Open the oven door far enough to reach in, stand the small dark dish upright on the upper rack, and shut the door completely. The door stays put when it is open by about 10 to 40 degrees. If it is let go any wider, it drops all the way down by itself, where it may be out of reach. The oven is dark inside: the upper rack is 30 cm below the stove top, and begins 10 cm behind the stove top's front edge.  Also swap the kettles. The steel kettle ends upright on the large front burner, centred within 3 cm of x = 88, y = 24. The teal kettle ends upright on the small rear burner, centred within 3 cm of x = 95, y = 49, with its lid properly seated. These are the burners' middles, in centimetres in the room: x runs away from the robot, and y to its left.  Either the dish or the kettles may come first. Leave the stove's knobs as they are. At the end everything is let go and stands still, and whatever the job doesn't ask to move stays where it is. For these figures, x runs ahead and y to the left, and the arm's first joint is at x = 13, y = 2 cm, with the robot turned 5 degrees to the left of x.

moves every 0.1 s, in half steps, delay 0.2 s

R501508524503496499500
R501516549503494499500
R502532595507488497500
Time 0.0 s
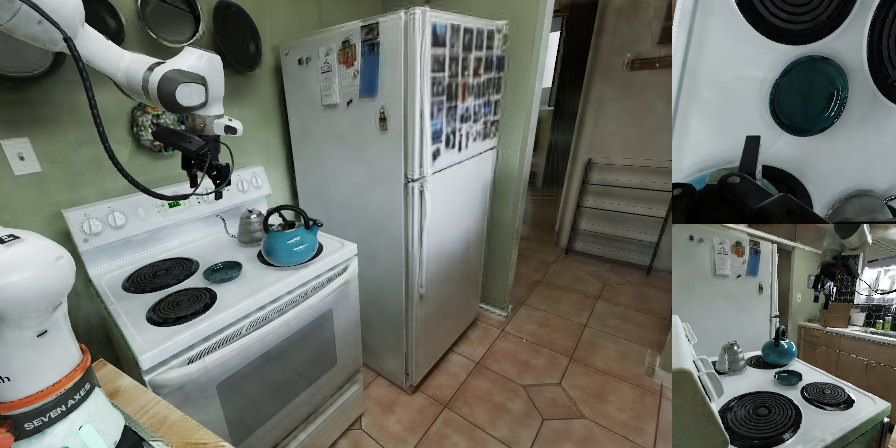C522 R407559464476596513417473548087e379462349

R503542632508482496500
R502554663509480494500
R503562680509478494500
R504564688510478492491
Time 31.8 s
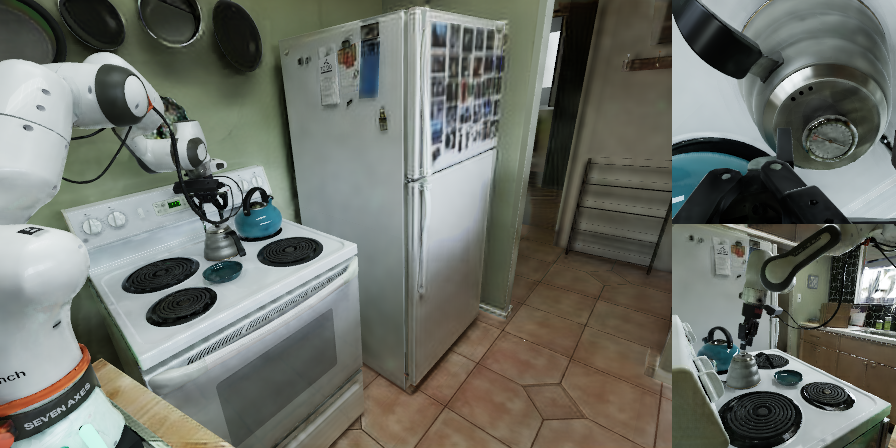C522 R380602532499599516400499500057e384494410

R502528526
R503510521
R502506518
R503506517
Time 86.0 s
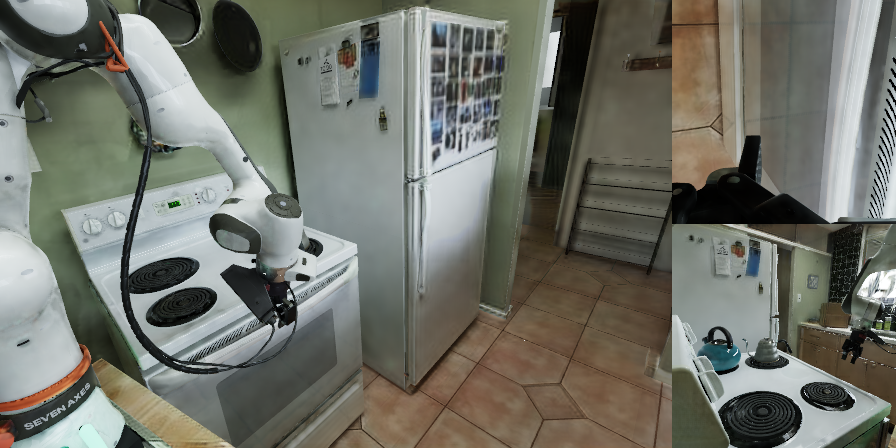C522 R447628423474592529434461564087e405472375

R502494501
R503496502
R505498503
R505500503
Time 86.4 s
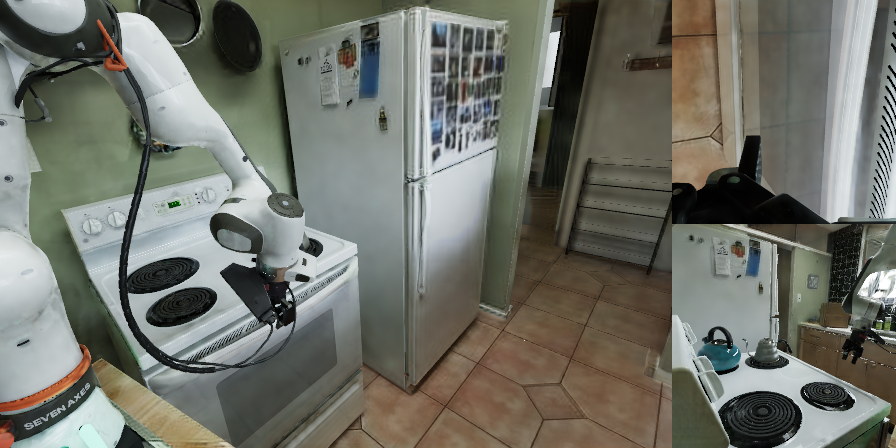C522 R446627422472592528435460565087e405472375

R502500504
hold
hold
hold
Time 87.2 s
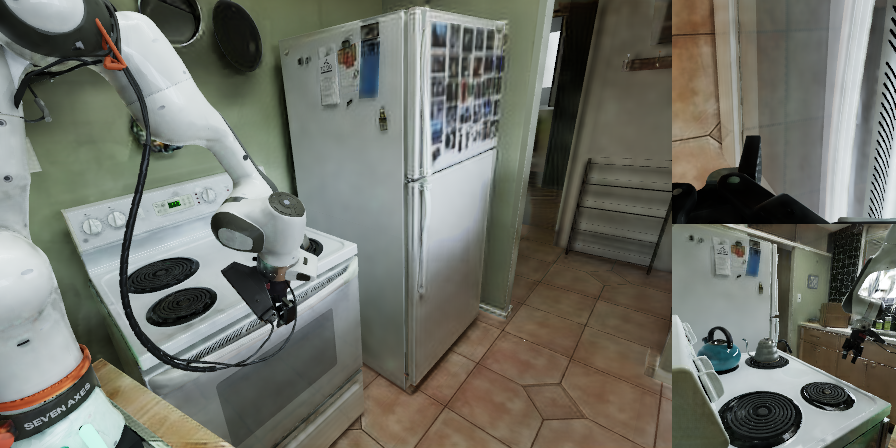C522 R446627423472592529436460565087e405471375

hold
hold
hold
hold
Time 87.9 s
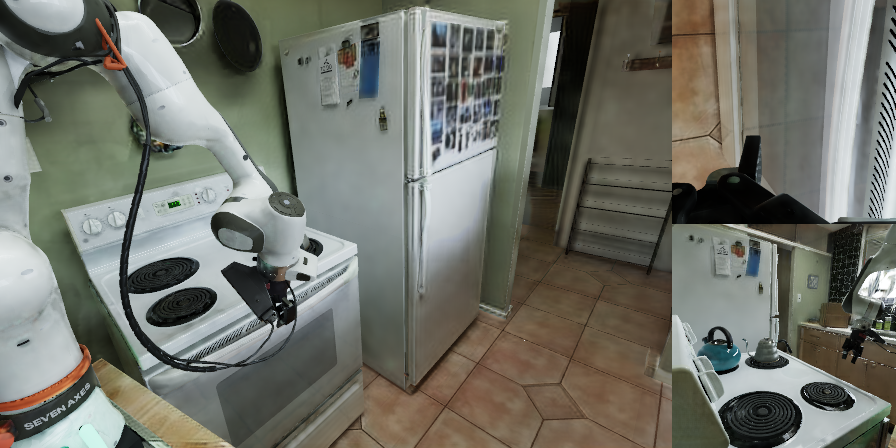C522 R446627423472592529436460565087e405471375

done
